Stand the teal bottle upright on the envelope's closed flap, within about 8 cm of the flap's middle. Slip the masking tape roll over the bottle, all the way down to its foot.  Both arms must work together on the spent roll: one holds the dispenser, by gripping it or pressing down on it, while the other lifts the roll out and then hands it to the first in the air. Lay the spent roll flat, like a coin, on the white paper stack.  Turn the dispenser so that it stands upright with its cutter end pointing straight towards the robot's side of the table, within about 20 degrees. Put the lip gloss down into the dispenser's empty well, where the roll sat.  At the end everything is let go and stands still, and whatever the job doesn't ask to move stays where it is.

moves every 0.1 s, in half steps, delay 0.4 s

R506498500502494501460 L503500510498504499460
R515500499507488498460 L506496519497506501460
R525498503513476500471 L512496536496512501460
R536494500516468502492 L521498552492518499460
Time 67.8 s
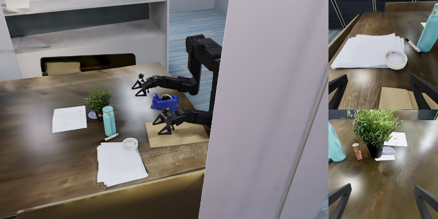C535 R443771701412536469467501595099e549781752 L485769592412535468467502594099e599781620

R542496507521466501500 L526496558490522498460
R545492499518462502500 L524492556492520499467
R545492499520464503500 L523490555491520501486
R544496501521464501500 L523490559491522501500
R544494497518462502500 L526494556492520499500
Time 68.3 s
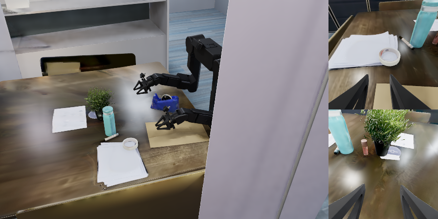C535 R447769701418538458452493587055e548778761 L486770598410535475475505597023e602781620

R539494499519464505500 L525492554491520501500
R536494500519464507500 L524492558491522501500
R533494497516464510500 L526494556490520498500
R527492501517466512500 L526492558489520500500
R526492499515464512500 L525492560491520501500
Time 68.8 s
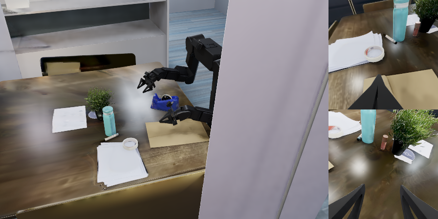C535 R456767701435545439426477563055e542768781 L491769613406534490494512599000e610778618

R524492498515464512500 L524494556492520499500
R519490501517466512500 L524492556492522499500
R518492502517466512500 L524492556491520501500
R518494504517466512500 L524492556491520501500
R516494504517468512500 L526494558492522499500
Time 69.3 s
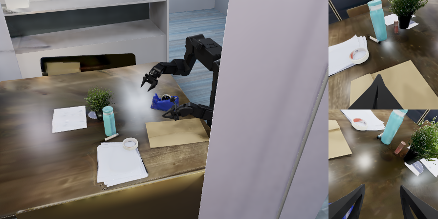C535 R463764701451547426414462533055e535757793 L496769627406535504512519598000e614777615

R516496504517468512500 L525492554489520500500
R516496504517466512500 L525492554491520501500
R515496505518468515500 L527494559494520500500
R515494505517468512500 L526494556492520499500
R520496503517468511500 L526494558492522499500
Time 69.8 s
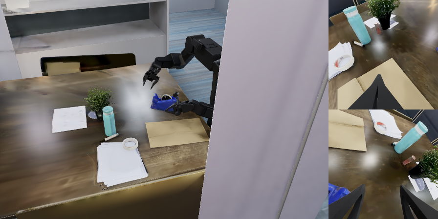C535 R469760700470551419414449500055e526746800 L500768639409536518529526592000e616775613

R518502502521470508500 L524492556491520501500
R526508499523470500500 L521490552490520503500
R527512497527470497500 L523486555493520502500
R527514497527472495500 L521488552491520501500
R527516497528472493500 L517484553492520505500
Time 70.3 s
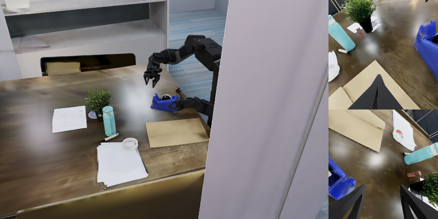C535 R474758701489560421424443468055e516738801 L506768653414540531545531584000e616775612

R529518498528472493500e434452478 L513482552492520505500
R527516497528472493500e430446475 L516482555492520504500
R528518504530470494500 L514480554494520504500
R525520501529472496500 L514480554494520504500
R529518496528472493500 L512478555494520506500
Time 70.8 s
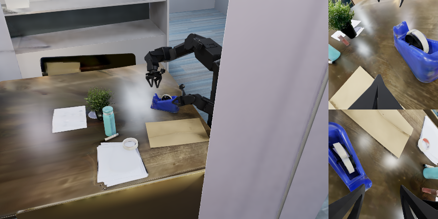C535 R482760699509575434433456440055e503731797 L511769666421544542558535573000e613776611

R533516491526468493500e431450445 L512476555495520507500
R527516491524472494500e437450445 L509478550496518505500
R518512498518480496500 L506480536498512506500
R516512497516484497500 L502480530498510506500
R516510497514484497500 L505486527499510504500
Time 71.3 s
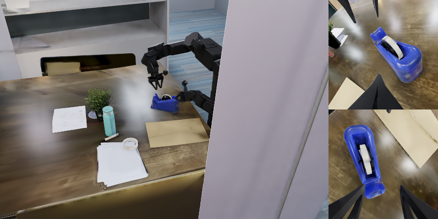C535 R489764699527587459449477417055e488720789 L517769678430549553571539559000e608778612

R513506494511484498500 L501482526501508504500
R512506496510488497500e475474470 L503486522499506504500
R511508500509490499500e478470473 L502484524501506504500
R502506501508492503500 L496486516501504504500
R509506499506490500500 L497488514501504504500
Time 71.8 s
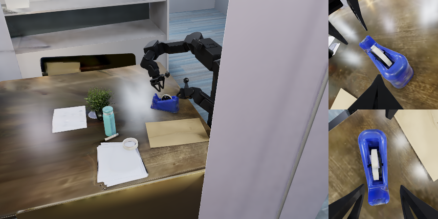C535 R493766698536590476462491408055e478711779 L519768686436551557576541550000e603779614

R511506498507488498500 L499488515499506504500
R510506497509488499500 L501486520499506504500
R506504496506492500500e484476475 L497484514
Re490480486 L497486509
L494490504
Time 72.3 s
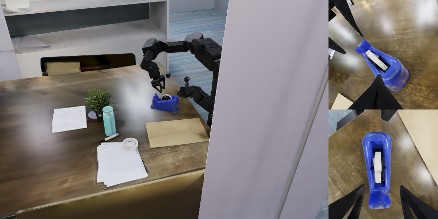C535 R495767698538591484467497406055e474707775 L521768689438551559579542546000e601780616

R504502501 L494490504
R504502501 L494488504
R504502499 L494488504
R503502499 L497490503
L499496502
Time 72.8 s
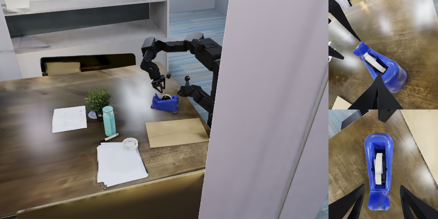C535 R496767698539591488470500405055e472704771 L521767691439552560579542544000e600780616

hold
hold
hold
R508520501 L493520508
R516536502500498500500 L489538513
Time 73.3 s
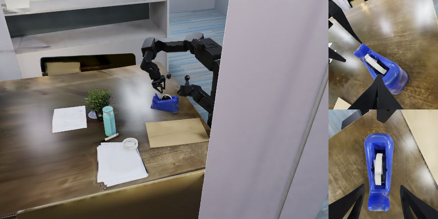C535 R496767698539591488471500404055e472704771 L521766692439551561579542544000e599780617

R525542503499496497500 L492550516500502494500
R516520497 L498538510500500494500
R509512493e498496495 L500532506
R507514492e494492494 L504530506
R508514501 L506536506498500493500
R507514498 L509534505498500493500
R507516498 L507530505
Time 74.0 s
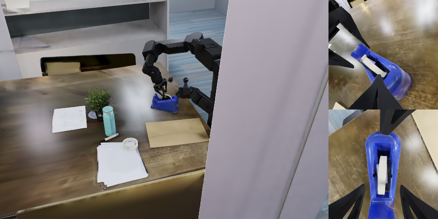C535 R499775699540591490473501404055e473710770 L518771694438549561578545543000e599781617

R511518500e496496492 L509530503500500494500
R510516497e495492492 L510532502500500494500
R508510503 L509530503
R501504496 L510524502500500494500
L513518500
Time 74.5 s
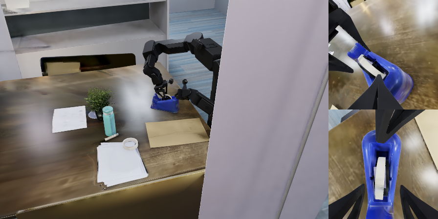C535 R500778698539591489473500404055e472710769 L516775695438549561578545543000e599781617

L513518500500500494500
L513518500
L513518500
L513518500500500494500
L509516499
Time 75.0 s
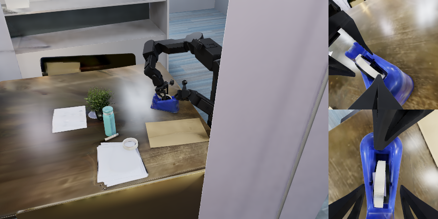C535 R501780698539591489473500404055e472709768 L516777696438548561578545544000e599781618

L509516499
L507516498
R501500498500500500460 L507516498
R503500497500500500460 L507518498
R505500498501500498460 L507522498
R502500494498502499480 L507524498
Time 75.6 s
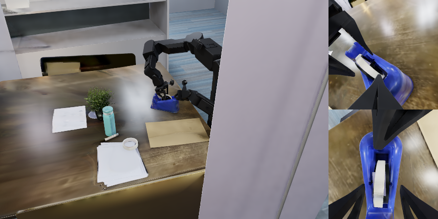C535 R501780698539591489473500404055e472709768 L516777696437548561578544545000e600781618

R501500496498502499480e493482491 L507526498495502496500
R501500496498502499480e493478491 L507526498495500496500
R501494496 L507526498496500494500
R499486496 L509526499494502494500
R499462496 L507526498494502494500
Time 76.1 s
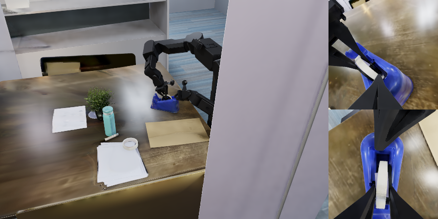C535 R502780698539591490474500404020e471708768 L516777696437547562577544546000e600780618

R499444496 L507526498494502494500
R499442496 L507526498494502494500
R497460503 L507526498494502494500
R496468501 L507526498494502494500
R496472501e498462499 L507526498494502494500
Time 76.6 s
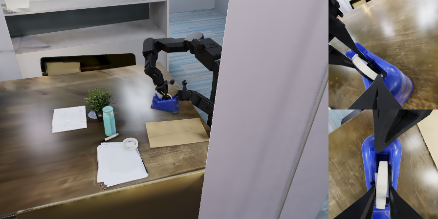C535 R503774697540591489473500404020e470703767 L516777696437546562577544546000e601780618

R493474502e498464499 L507526498494502494500
R491476501 L507526498494502494500
R499480502 L507526498494502494500
R501482504 L507526498496502494500
R497482503 L507526498494502494500
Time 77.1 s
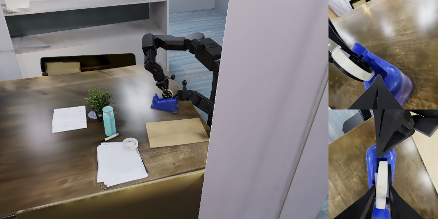C535 R503768697539591489474500403020e469695766 L516777696437546562577544546000e601780618

R497484503 L507528498494502494500
R496490505 L507526498496502494500
R496494505 L507526498494502494500
R496496505 L507528498494502494500
R497496503 L507526498496502494500
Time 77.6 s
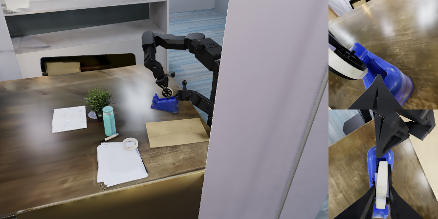C535 R503763696540591489475499403020e469691766 L516777696437546562577544546000e601780618

R496496505 L507526498494502494500
R497496503 L507528498494502494500
L507526498496502494500
L507526498494502494500
L507528498494502494500
L507526498494502494500
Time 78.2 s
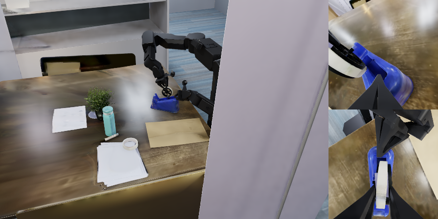C535 R502763697539591489474499403020e469690767 L516777696437546562577544546000e601780618

L514516490495502496540
L522504480495500496540
L541486470497502497540
L552474463499504497540
L534460466501500503540
R495498492501506496490 L504434461504496512540
R490496486502512490490e497488490 L496436458505496515528
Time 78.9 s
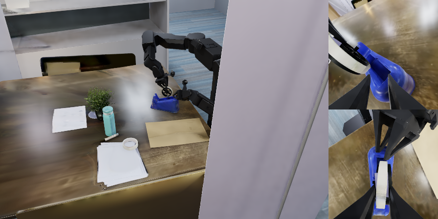C535 R502762697539591489474499404020e469690767 L518776694436547561577544546034e602780616

R477496475503524486490 L478452449502494518513
R470496466504532482490 L466460453501496520500
R463498461502534482490 L455464454501494520500
R466498458503534480490 L449462452501494522500
R466496460503532480490 L453466455499494519500
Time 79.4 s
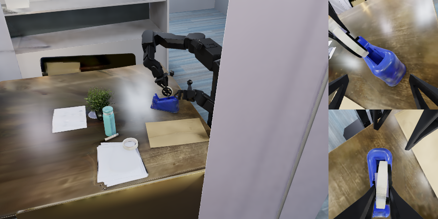C535 R502761695546588485465502406020e469689766 L524771684437547561577544545098e607776608

R464498459504532482490 L451468452499494519500
R460496458504534482490 L451468452499494519500
R460496458503532480490 L452474451498494518500
R458498457503532480490 L453470453499494519500
R458500457505532481490 L451472452498492518500
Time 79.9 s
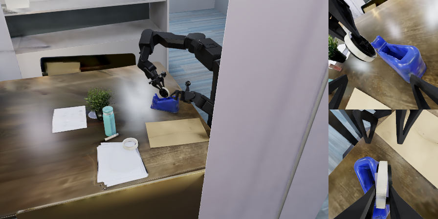C535 R495758685556577470439514422020e468687764 L515765675429537560569553549099e605774601

R460498458505532481490 L451470452498492518500
R460500458504530482490 L451470452498494518500
R464500457504530482490e494512481 L452470451498494518500
R468500454505532481490e494516483 L451472448498492518500
R475498452501530479490 L451470452498492518500
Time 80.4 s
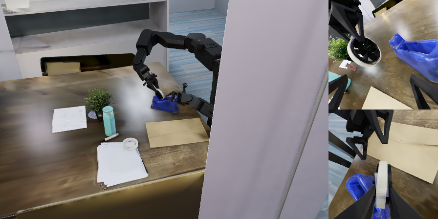C535 R487755676560567455424528441020e467686760 L507762666423529557561559552099e603772596

R482502455502526482490 L456472456498494516500
R490506469503516486490 L467474467499496515500
R497510478504512489490 L472476471498496512500
R494510476504514489490 L475476476498496512500
R499508478502510490490 L473472475498496512500
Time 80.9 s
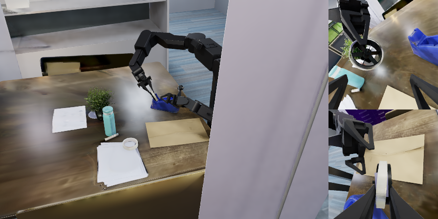C535 R478751665555557438417544467020e466687757 L498758657418520554552565555099e600770592

R501510481501508492490e496520492 L478476479497498509500
R499512485503508492490e498520495 L480474480498498510500
R501506485500506494490 L484476486498498510500
R498496482498504495490 L484478486498498510500
R497496480498506493490 L482476485498498510500
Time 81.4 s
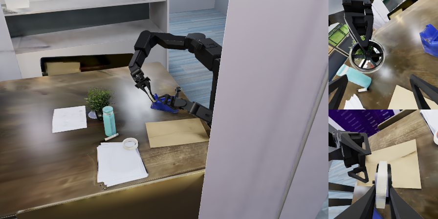C535 R474751660550553432417552479020e465687755 L493757651416516552547568556099e598769590

R496500477500508494490 L480476480498496510500
R502500484 L485474484497498509500
R507502488 L489478490498498506500
R508502490 L490476492498498506500
R508502490 L491476495499500508500
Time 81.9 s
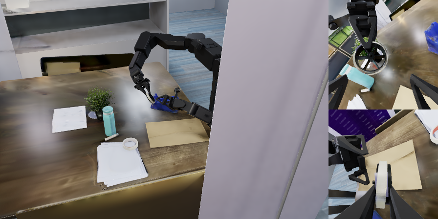C535 R473751658549551429419557485020e465689755 L491756649415513552545569556099e598769589

R508502490 L491474497499500508500
R508502490 L491478495498498506500
R505502491 L494480498
R501500496 L499488502
L499492502
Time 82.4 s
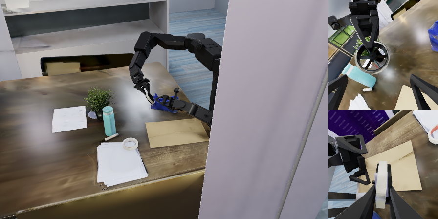C535 R473751657548551428419557486020e465689754 L490756648415512551544570556099e597769589

L499494502
L499494502
L501496503
hold
hold
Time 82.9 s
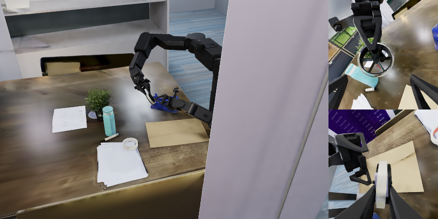C535 R473751656549550429420558485020e465689754 L489755647414512550543571556099e596769588

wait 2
L477498511
L457496518
L449492522
L469510514
L478518513
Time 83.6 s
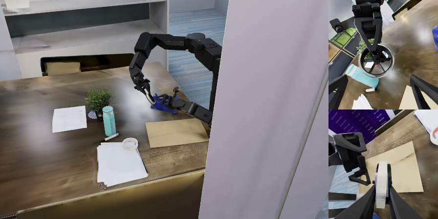C535 R473751656549550428420558486020e465690754 L489754647414512550542572556099e595769589

L476516513
L475510516
L478510513
L483514513
L483512511
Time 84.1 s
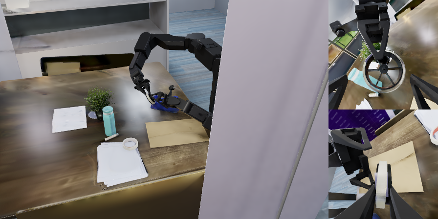C535 R473751656549550428420558486020e465690754 L481751650414510549540572556099e587771591

L481510510
L481510510
L484510509
L492510505
L496510505
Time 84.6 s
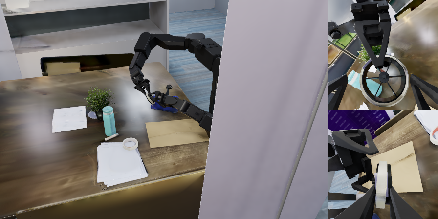C535 R473751656549550428420558486020e465690754 L477752653414510550541572556099e582772593

L496508505
L497508503
L497508503
L497506503
L497504501
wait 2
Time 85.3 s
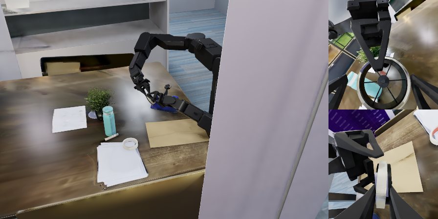C535 R473751656549550428420558486020e465690754 L475753654414510550541572556099e580772594

hold
hold
L500500500500500500460
L500500500500500500460
L500498500502500501460
L500496500501500503460
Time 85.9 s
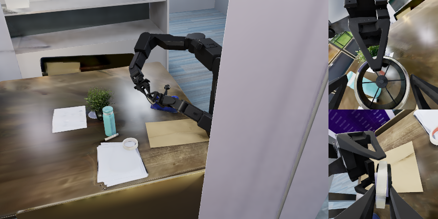C535 R473751656549550428420558486020e465690754 L475753654414511550541572556099e580772595

L500498500500500500460
L500498500500500500460
hold
hold
hold
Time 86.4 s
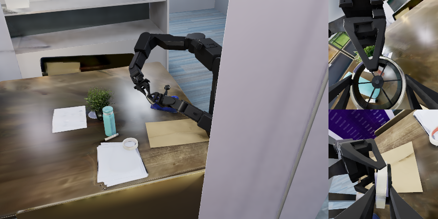C535 R473751656548550428419558486020e465690754 L475754655415512551542572555079e580772595

hold
R499498502500500500540
R496498505500500500540
R484484522500500500540 L499500496
R470472540500500500540 L497504490501498498490
R466478552497496508538 L485514465505492491490
R465488555496492516524 L476524442510488484490
R477500534498496510508 L479524452504490489490
R488506521497494509500e505512517 L479524452504490489490
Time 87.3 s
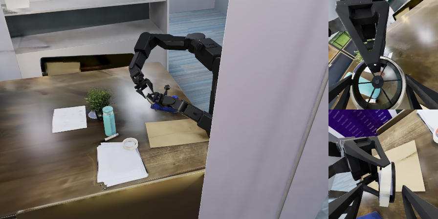C535 R474750658552550430421559483068e465689754 L475754654414511550542572555079e580772595

R501518526496484516500 L478530443505490485490
R502518524495486513500 L473530433505488485490
R501520526495486513500 L472534430506486483490
R501518526494486517500 L474536431509486482490
R499518525495488515500 L475534434506488483490
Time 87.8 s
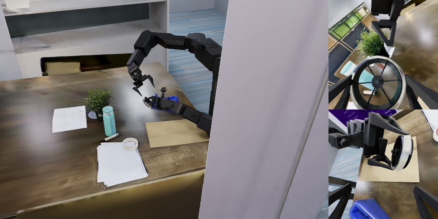C535 R472750667555553436418549471099e467689760 L469757644412516544544562565079e579772594

R507516528496492516500 L474532431506486483490
R512516530497494520500 L474532426508486484490
R521510531496494518500 L475532434505488485490
R528510529495494519500 L477534430506486483490
R529512532496494524500 L475534429509486482490
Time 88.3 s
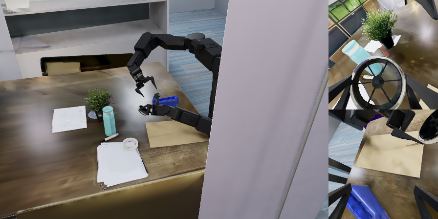C535 R475756673556559442417538459099e468692762 L463762631410524537544552573079e578770592

R531506531495496519500 L478532432506488483490
R528506529496492516500 L477532430506488483490
R528508527497484514500 L476534425509486482490
R519508524497486514500 L477532428508486484490
R518508521497482508500e509516516 L477532428508486484490
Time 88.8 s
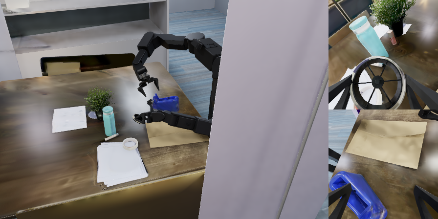C535 R479761680545569444413520454099e471695771 L457769616410533530542541581079e574768589

R515510523498476506500e506518506 L477534428509486482490
R507512515498482506500 L479532430508486484490
R501512515498482506500 L479530430508486484490
R504512518497476508500 L479536429509486480490
R504512512498480506500 L480530431509488482490
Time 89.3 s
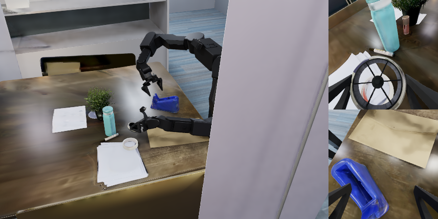C535 R485765687546574450420509440099e474697776 L450775602413543524538529588079e568765587

R507512511499480504500 L479530430508486484490
R505514515500476506500 L479534429511486483490
R505512510498478506500 L482534434511486483490
R507510509498480506500 L480532433511486483490
R510512514498476506500 L480536433511486483490
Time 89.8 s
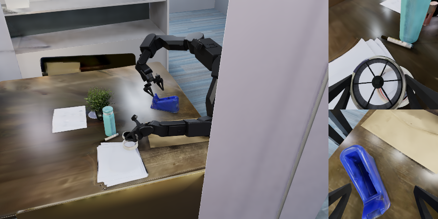C535 R488768692551576460434505425099e474700776 L444780587417553518532518593079e560760584

R512510513499478504500 L481534436511486483490
R515506505497480503500e495502490 L489540449507490486490
R512506507496480505500e493492489 L494544464506492489490
R513504511499482502500 L501550475504494489490
R507504509501484504500 L501542485504496489490
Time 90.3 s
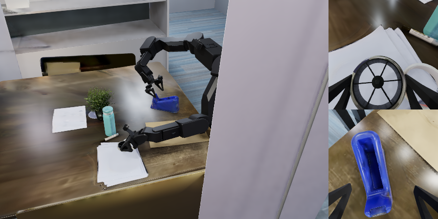C535 R490773698555579473452503412099e474704774 L437786569423563513521506598079e549751580

R507502505499488504500 L499532491503498491490
R508500503499490502500e490472488 L499524496
R506500502499492502500e488466485 L503526499
R500502511502490505500 L506530502
R503500503499492502500 L503528503
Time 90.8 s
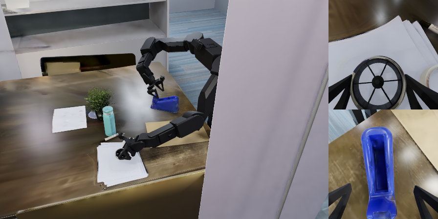C535 R492775700556580479464501407099e473705773 L435792563426566512516501599079e543745578

R506502506502492501500 L501522503
R505502504e491476488 L501516503
Re493474489 L503512503
R498498506 L505510504
L503508503
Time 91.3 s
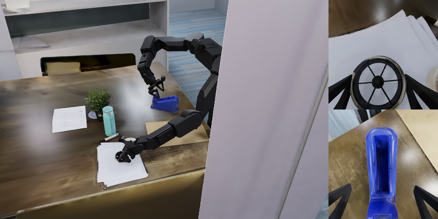C535 R493776701557580482470500405099e472701771 L435796562426566512516500599079e540742578

L503508503
L503508503
L503506503
L501504503
L501504503
